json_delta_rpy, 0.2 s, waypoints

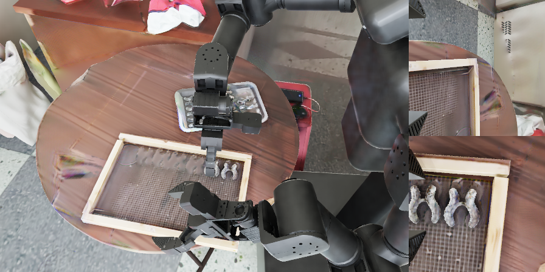R 371 0 32, 1 0 -100, 1 100 0, 67. L 480 222 133, 80 -14 -59, -17 -99 2, 108. Camera 347 520 846, 5 -61 -79, -100 -8 0

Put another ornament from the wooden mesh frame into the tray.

{"right": {"position": {"x": -2.3, "y": 0.1, "z": -8.2}, "rotation": {"roll": 0.0, "pitch": 0.0, "yaw": 1.5}, "grip": 0.63}}
